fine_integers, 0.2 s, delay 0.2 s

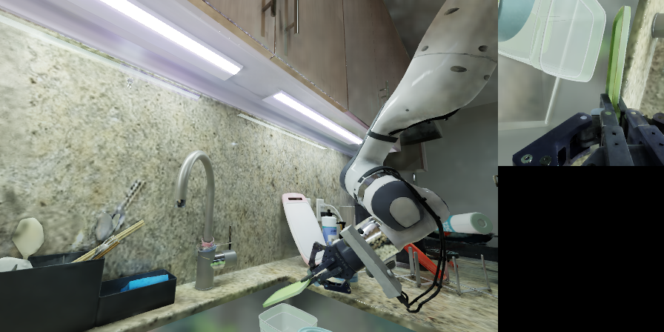R 666 -55 39, 75 26 -60, 57 19 80, 7. Camera 409 455 230, 67 -72 18, -74 -67 4
66623,-5480,3863,14147,19731,9791,711

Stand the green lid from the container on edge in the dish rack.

62939,-7836,11419,12331,22115,8729,0
